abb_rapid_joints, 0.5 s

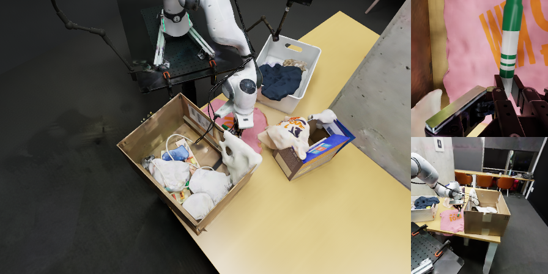R joints 18 61 -8 -78 4 145 -23, 730 144 60, 11 -5 -99, -55 83 -10, 16. Camera 1275 -174 1221, -44 12 -89, 27 96 0
MoveAbsJ [17.9,61.3,-7.9,-78.1,3.7,145.2,-22.6], vmax, fine, tool0;
g_MoveTo 16.4;

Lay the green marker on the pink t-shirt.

MoveAbsJ [18.0,65.7,-7.9,-74.5,3.8,147.5,-22.1], vmax, fine, tool0;
g_MoveTo 0.5;
